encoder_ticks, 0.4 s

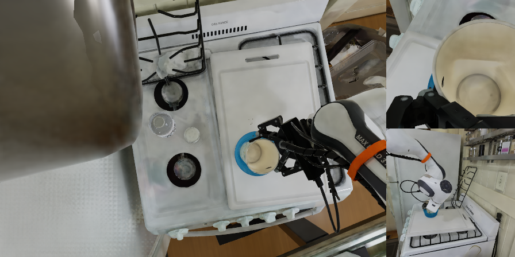R joints -29 4 23 -142 56 120 37, 437 115 138, -3 74 -67, 100 8 4, 78. Camera 507 261 1095, 6 -2 -100, -38 -92 -1
1718,2092,2308,432,2685,3415,2469,78

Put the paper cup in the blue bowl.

1721,2095,2305,438,2684,3413,2471,78
